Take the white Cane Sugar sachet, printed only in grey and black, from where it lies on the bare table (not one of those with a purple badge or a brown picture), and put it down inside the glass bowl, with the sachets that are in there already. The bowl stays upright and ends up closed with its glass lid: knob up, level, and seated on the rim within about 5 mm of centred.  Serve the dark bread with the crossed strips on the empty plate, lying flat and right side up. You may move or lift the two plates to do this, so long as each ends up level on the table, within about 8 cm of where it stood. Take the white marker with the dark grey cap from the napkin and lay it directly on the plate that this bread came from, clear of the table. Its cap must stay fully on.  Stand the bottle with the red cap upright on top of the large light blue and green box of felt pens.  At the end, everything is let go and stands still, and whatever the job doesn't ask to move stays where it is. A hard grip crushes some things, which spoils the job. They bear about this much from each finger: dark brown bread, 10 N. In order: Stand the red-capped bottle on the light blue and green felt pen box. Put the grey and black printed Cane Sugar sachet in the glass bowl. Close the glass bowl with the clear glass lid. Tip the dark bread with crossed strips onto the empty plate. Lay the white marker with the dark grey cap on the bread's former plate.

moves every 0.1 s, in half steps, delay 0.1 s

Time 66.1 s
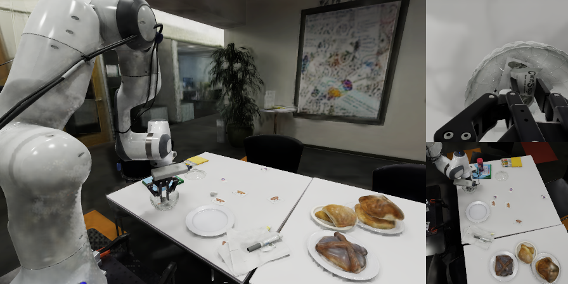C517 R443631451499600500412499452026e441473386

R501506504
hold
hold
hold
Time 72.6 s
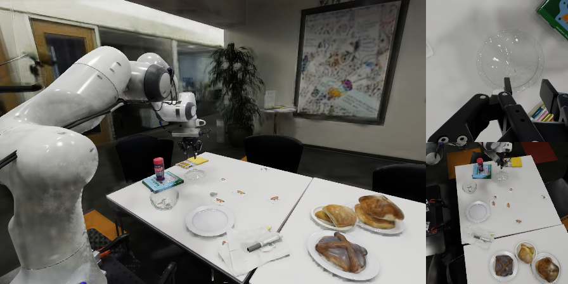C517 R468610523502600502403501524040e442505410

R506526519494508504500
R507526517494508506500
R505528510494506506500
R505528504494504506500
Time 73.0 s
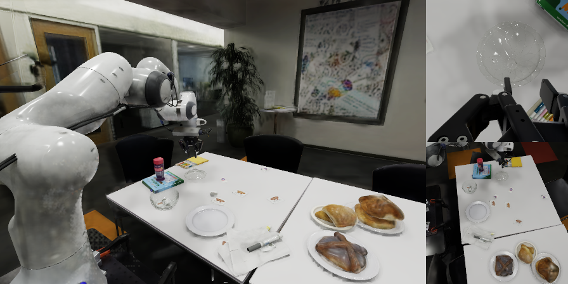C517 R468609526502600502404502526040e442509412

R503528499494504504500
R501526496494504504500
R500524494494502504500
R501524492494502504500
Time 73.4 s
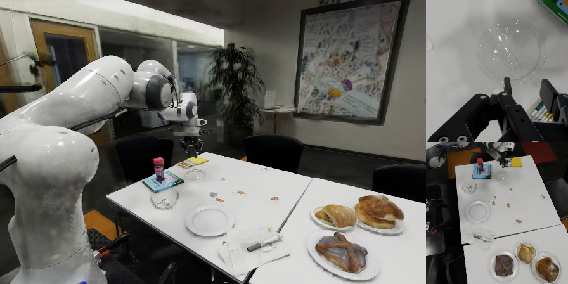C517 R469610527502600502404501527040e442512413

R501522496496502505500
R503514499
R502506501
hold
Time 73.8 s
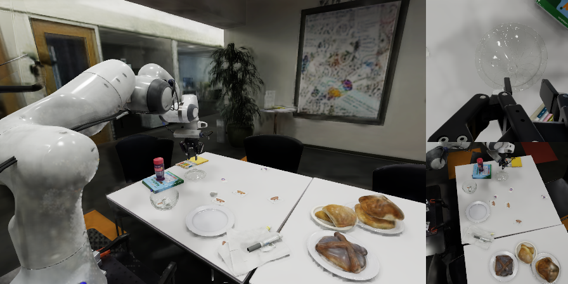C517 R469613526500600500404500529040e442514413

R502494501
R500494500
hold
hold
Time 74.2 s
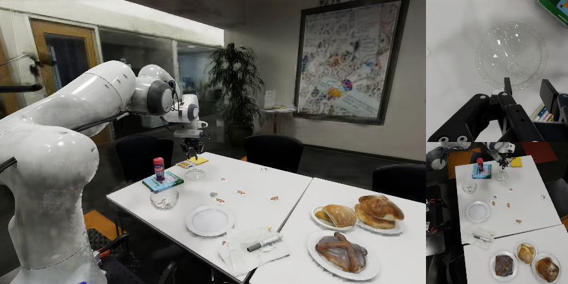C517 R469613527500600500404500529040e442515413

hold
hold
hold
hold
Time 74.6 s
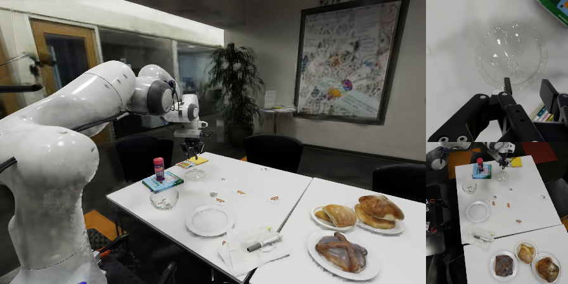C517 R469613527500600500404500528040e442515413

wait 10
R504514495
R506528489
R508542490
R508546494
R509544499
R507540504
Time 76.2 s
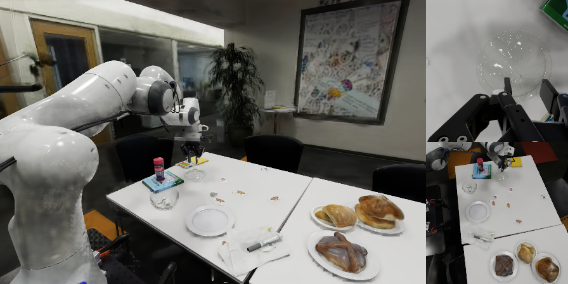C517 R469618524499600498404500528040e443515413

R508536507
R507526511
R506524513505500498500
R506524513505500498500
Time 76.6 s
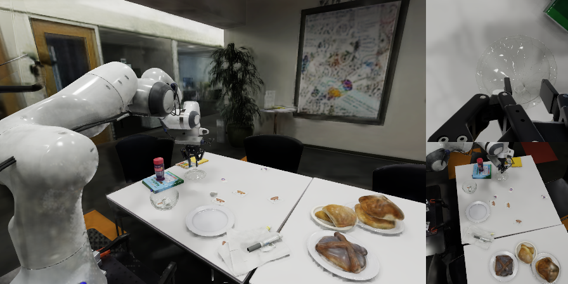C517 R469622522499600497404499528040e443516413

R507526515505500498500
R507530515505500498500
R507526515505500498500
R509520516506500496500
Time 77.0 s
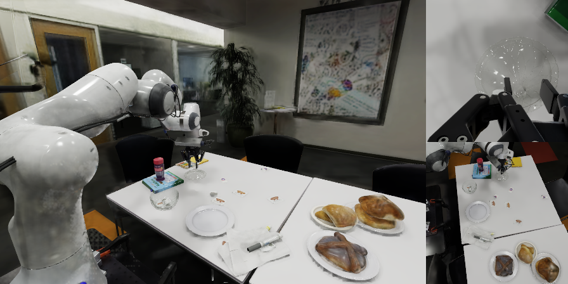C517 R469624522498600497404499528040e443517413

R509514518506500496500
R509510518506500496500
R509510516506500496500
R509510516506500496500
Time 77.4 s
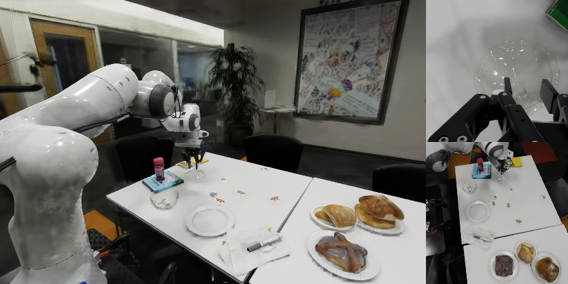C517 R469625522498600498404499528040e443518414

R508510513
R508508509
R504504508
R502500507
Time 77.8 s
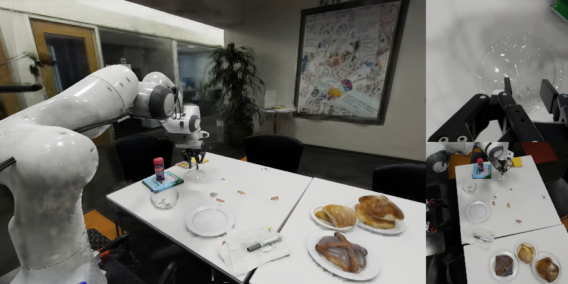C517 R470626523499600500404499529040e443519414

R501498504
R501498503
hold
hold
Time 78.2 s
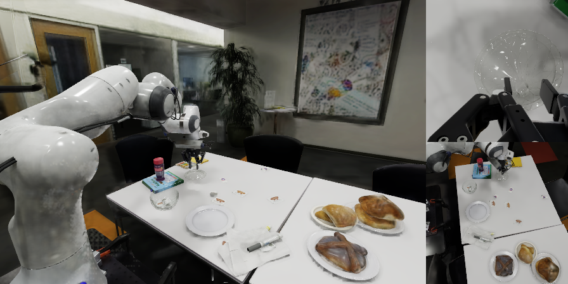C517 R470626524500600500404500528040e443519414

hold
hold
R501500498499500502460
R501498498499500502460
